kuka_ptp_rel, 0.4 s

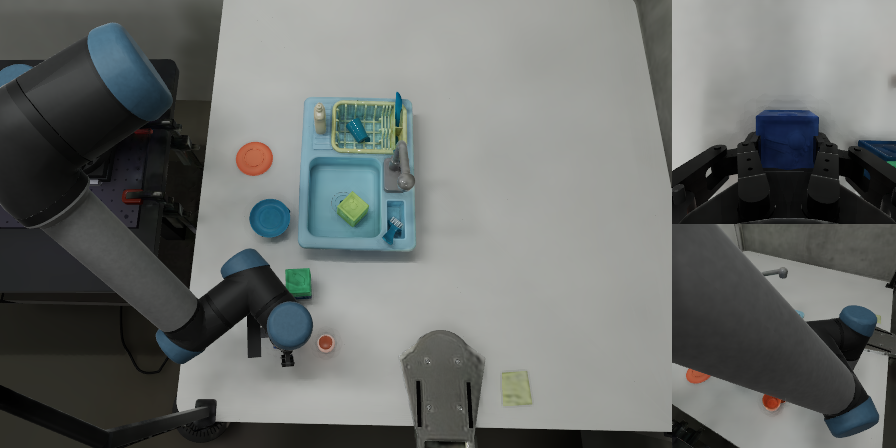R joints -230 -44 98 -139 -96 125, 478 -403 42, -14 -1 -99, -9 100 1, 42. Camera 594 -456 1095, -1 29 -96, 100 2 0

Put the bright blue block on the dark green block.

PTP_REL {A1 0.04, A2 -1.61, A3 -0.14, A4 1.84, A5 -0.10, A6 0.00}
GRIP(1.9)
